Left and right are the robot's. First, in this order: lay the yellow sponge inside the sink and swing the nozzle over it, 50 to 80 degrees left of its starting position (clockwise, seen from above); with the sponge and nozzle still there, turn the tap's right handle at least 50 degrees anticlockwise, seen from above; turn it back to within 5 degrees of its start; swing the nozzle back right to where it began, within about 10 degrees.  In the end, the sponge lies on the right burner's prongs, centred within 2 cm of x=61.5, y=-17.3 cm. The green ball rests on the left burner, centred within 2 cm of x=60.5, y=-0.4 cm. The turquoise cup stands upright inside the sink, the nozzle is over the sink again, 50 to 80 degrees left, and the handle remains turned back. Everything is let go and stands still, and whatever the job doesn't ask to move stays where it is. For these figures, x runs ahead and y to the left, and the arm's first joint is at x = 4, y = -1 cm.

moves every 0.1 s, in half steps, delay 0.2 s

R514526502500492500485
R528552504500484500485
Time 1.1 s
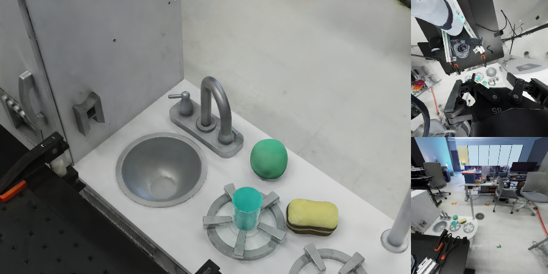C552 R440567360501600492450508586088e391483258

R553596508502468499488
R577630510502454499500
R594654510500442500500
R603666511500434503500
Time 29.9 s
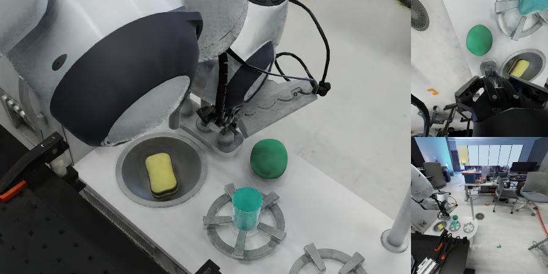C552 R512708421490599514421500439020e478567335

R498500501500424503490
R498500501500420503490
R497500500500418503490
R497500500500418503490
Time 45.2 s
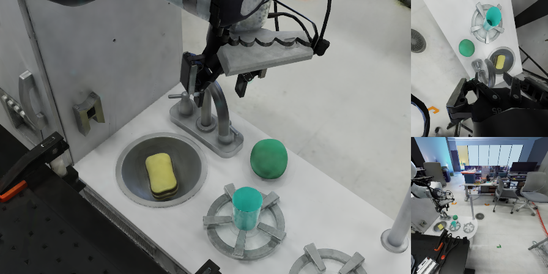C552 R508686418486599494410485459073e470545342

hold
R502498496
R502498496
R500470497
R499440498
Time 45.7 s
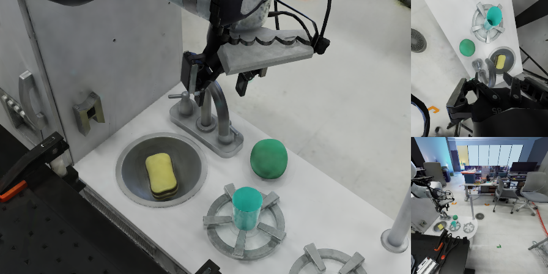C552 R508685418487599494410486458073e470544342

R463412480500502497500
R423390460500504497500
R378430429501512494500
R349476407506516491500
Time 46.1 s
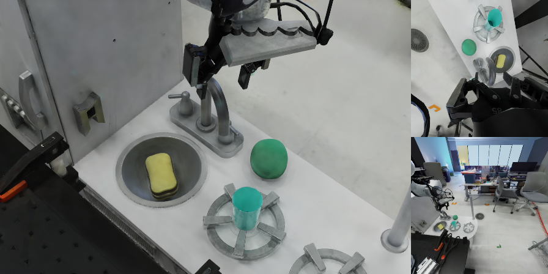C552 R507679418488599494410486458073e468539342

R358548406506520488500
R380604412507522485500
R423634443505522484500
R457650475507522482500
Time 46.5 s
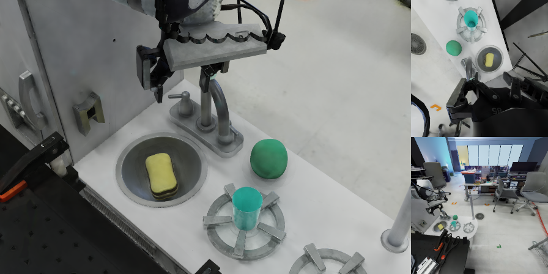C552 R488682409491600496407491465073e463530343

R484642502508518487500
R497632517507514490500
R508604524508510494500
R512582526509508496500
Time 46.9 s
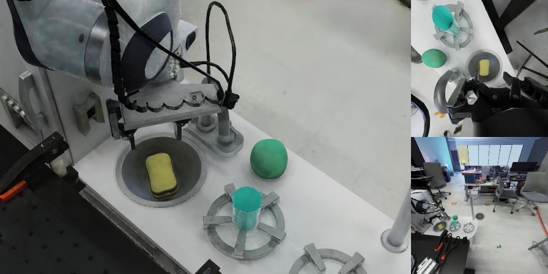C552 R481702404498600496404497472073e458540349

R512556526508506497500
R508540521508506497500
R506528518506506498500
R503522515506506498500
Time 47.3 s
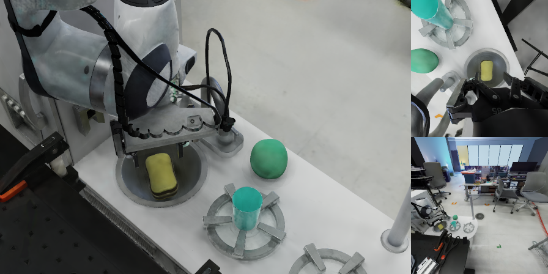C552 R482712406499600497404498473073e457551351

R501514512506506498500
R500510510506506498500
R499508508504506499500
R498506507504506499500
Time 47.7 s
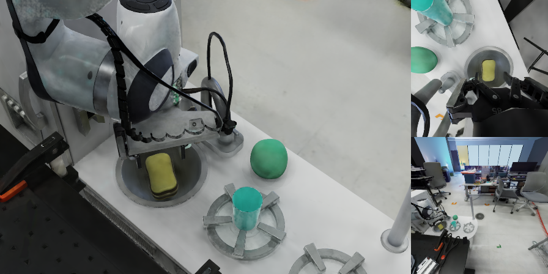C552 R483714407499600498404499473073e457553352

R499506506504506499500
R498506504504506499500
R498504504504504499500
R498504504
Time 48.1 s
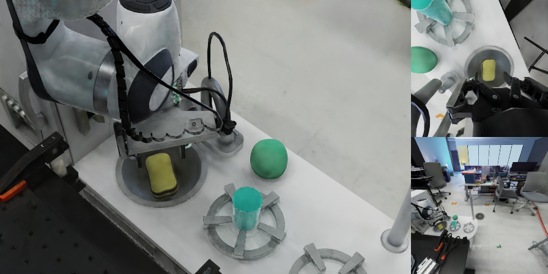C552 R483714407500600498403499474073e457554352

hold
hold
hold
hold
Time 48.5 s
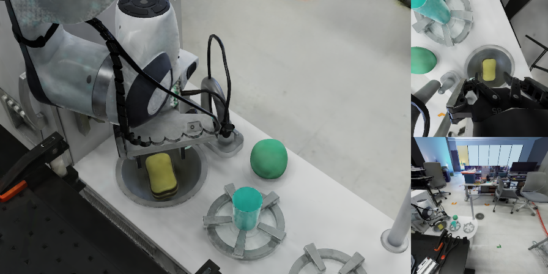C552 R483715408500600500403500475073e457555352

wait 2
R498520501
R497540502
R497560502
R497574502
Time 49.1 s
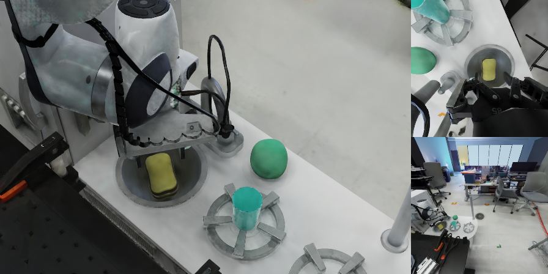C552 R482716408500600500403500476073e457556352

R500568503
R502558506
R506538508
R507524510
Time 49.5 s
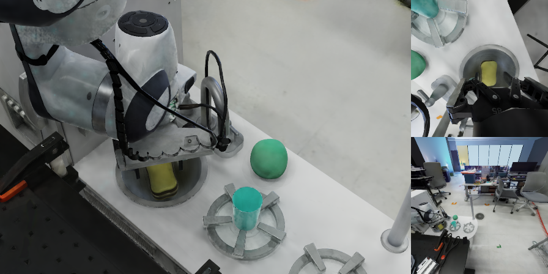C552 R481725407499600499403499476073e457563352

R506512508
R505506506
R502504503
R503504500
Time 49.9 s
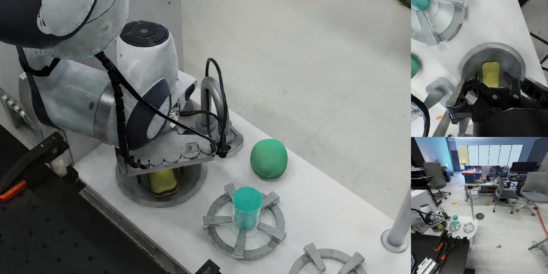C552 R482727408500600500403500476073e456567351

R502504499
R500504497
R500504497
hold
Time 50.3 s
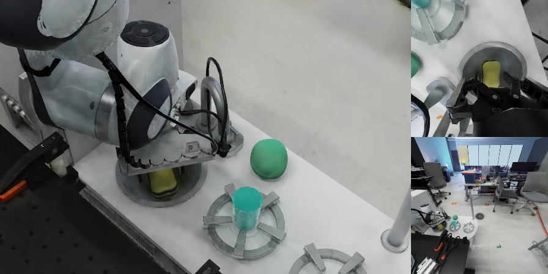C552 R482727408500600500403500476073e456568351

hold
hold
hold
hold
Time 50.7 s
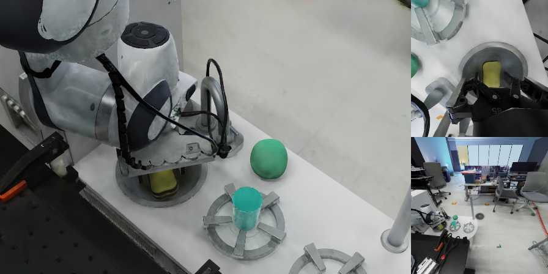C552 R482728408500600500403500476073e456568351

hold
hold
hold
R500498500500500500460
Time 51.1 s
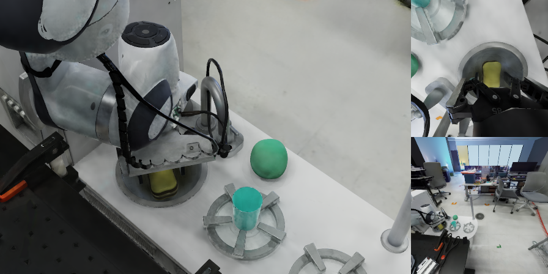C552 R482728408500600500403500475073e456568351

R500498500500500500460
R500498500500500500460
R500498500500500500460
R500498500500500500460
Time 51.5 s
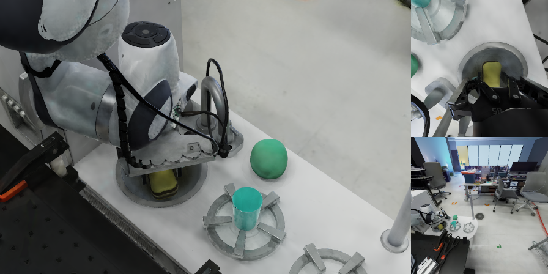C552 R482728408500600500403500475051e456568351

R500498500500500500460
R499478498500500500460
R499458498500500500460
R501424492500500500460
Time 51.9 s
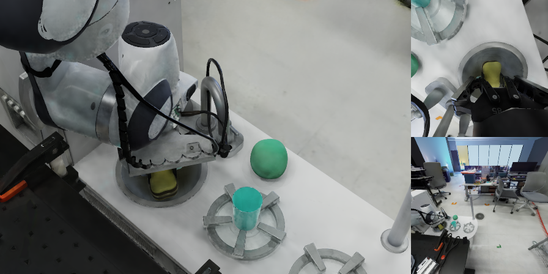C552 R482728408500600500403500475041e456567351

R503392483
R511366464
R519350449
R536344424
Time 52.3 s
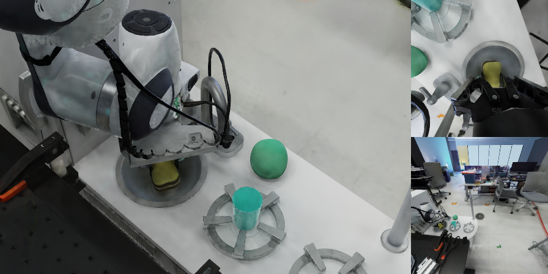C552 R484719409501600500403501475041e457559351

R550344406
R572356385
R586368374
R600392366
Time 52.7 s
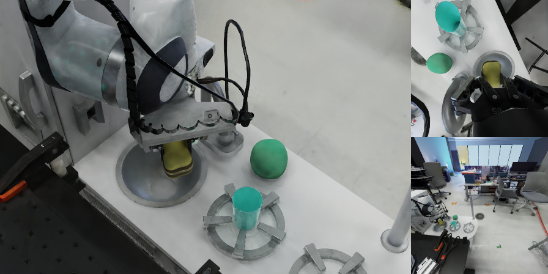C552 R493700401501600499403501476041e462542347

R606412367
R613440370
R614462376
R616488382
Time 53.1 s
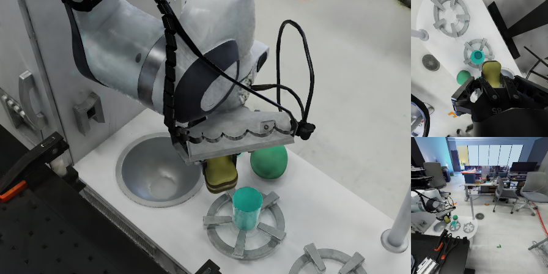C552 R512688382501600499403500477041e471530336

R617508389e581514405
R620530399e581542411
R625552410
R617578426
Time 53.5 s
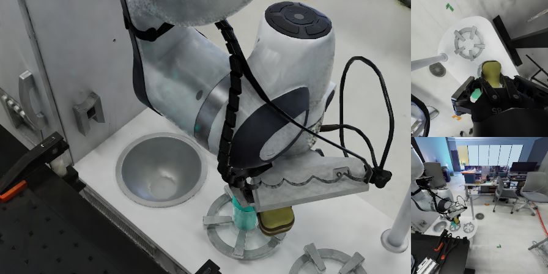C552 R531687363500600498403500477041e482530323

R605596440
R573598468
R547594490
R526576508
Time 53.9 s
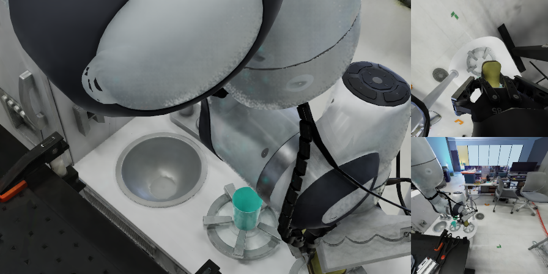C552 R547697349499600499403499477041e490539315

R515558517
R511536519
R512522513
R512512509
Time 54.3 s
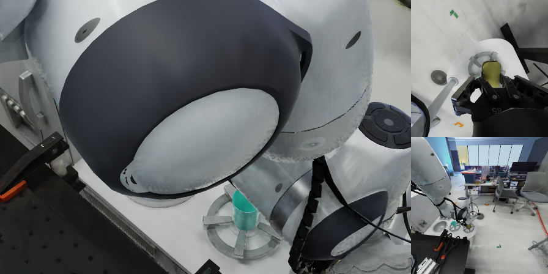C552 R549707349499600499403499476041e493548313

R510506507
R506504505
R505504506
R504504505
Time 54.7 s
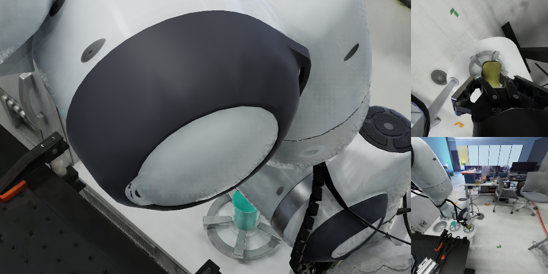C552 R550708350499600500403499476041e493550314

R504504505
R502504503
R501504502
hold
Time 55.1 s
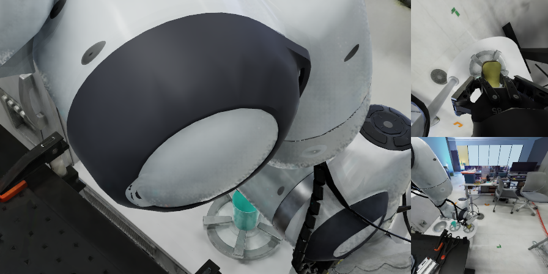C552 R550708350500600499403500474041e493551313

hold
hold
hold
hold
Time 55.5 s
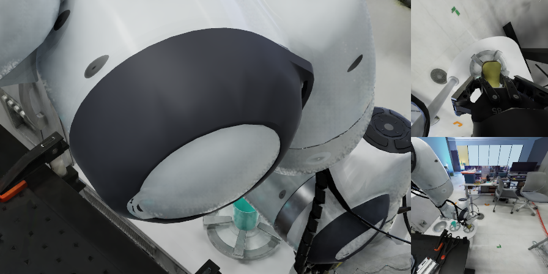C552 R550708350500600500403500475041e493551313

hold
hold
hold
R500500500500500500532
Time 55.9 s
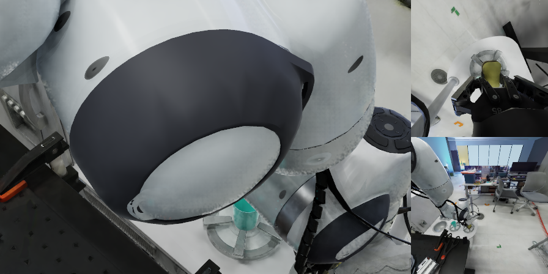C552 R550708350500600500403500475041e493551312

R500500500500500500532
R500500500500500500532
R500500500500500500524
R500480500500500500516
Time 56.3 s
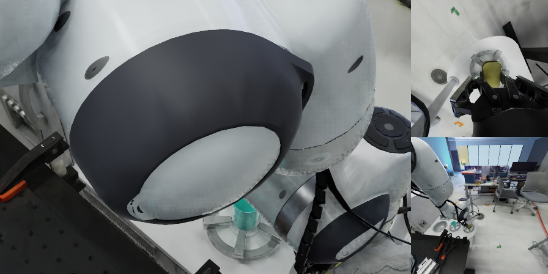C552 R550708350500600500403500475057e493551312

R500460500500500500507
R492434506
R484412512
R443408540
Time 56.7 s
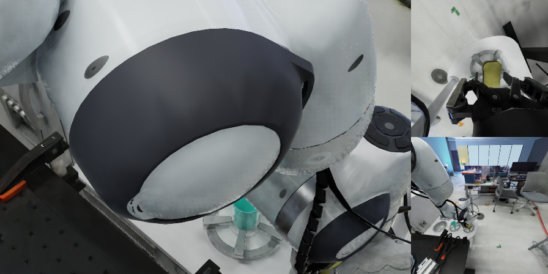C552 R551707351500600501403500475073e493549313

R403412564
R368432587
R350450603
R362468592
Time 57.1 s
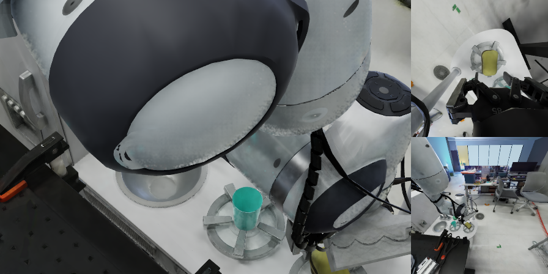C552 R544698361500600501403500475073e490542317

R386480574
R422486545
R449488525
R473488510
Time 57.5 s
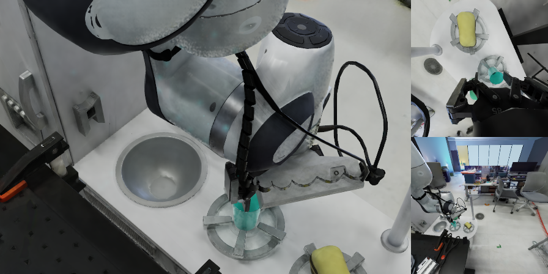C552 R523696377498600500404498474073e483538327

R484486502
R492486499
R493486498
R496486495
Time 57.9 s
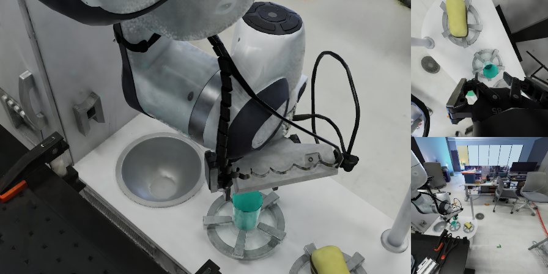C552 R519697380498600499403498474073e480538331

R498486494
R497486492
R498486491
R498486491
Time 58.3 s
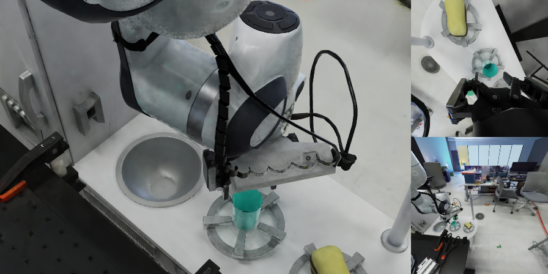C552 R519697380498600499403498474073e480538331

R497486492
R496486495
R496488498
R499492498
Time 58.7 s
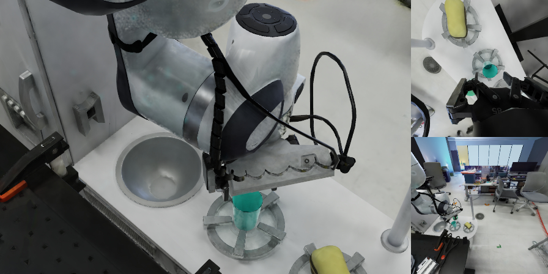C552 R519696379500600500403500476073e479537331

hold
hold
R502504499
R501506502
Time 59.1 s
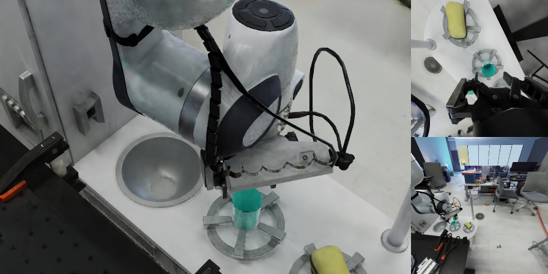C552 R519694379500600500403500476073e478535332

R501506502
R501504502
R501504502
R501504502
R501504502
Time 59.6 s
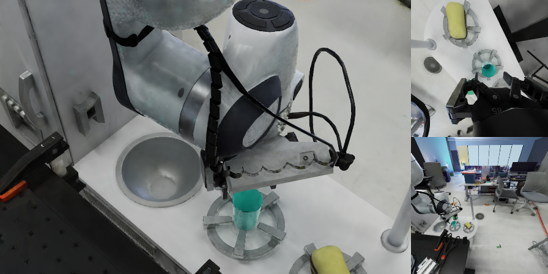C552 R519694379500600500403500475073e478535332

R501504502
R501504502
R501504502
R501504502
R500504503
R501504504
R501504504
R501504504
R502502506
R502502503
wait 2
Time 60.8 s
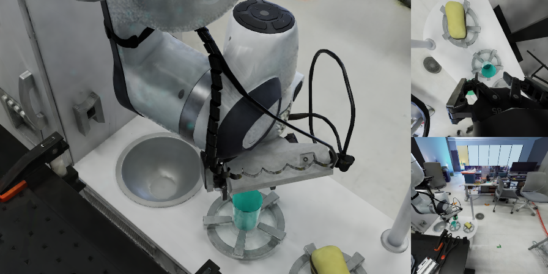C552 R519695379500600500403500475073e478535331

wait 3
R500522500
R500546497
R500562497
R502570499
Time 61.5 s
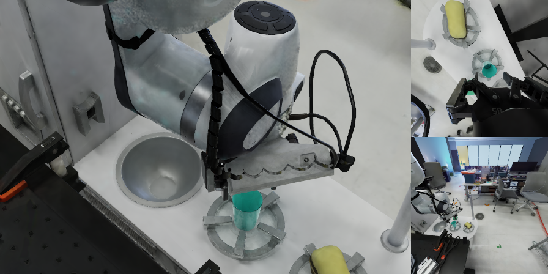C552 R519696379499600500403499475073e479538332

R506560501
R507546502
R510528503
R510516503
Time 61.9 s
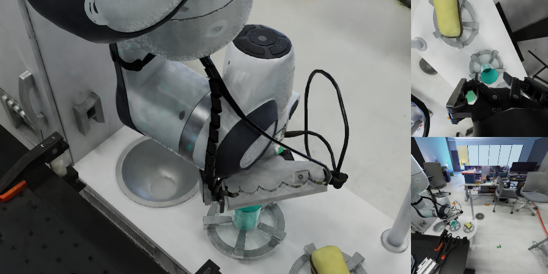C552 R518706379499600500403499475073e480544333

R510506503
R508502501
R507500500
R506500498
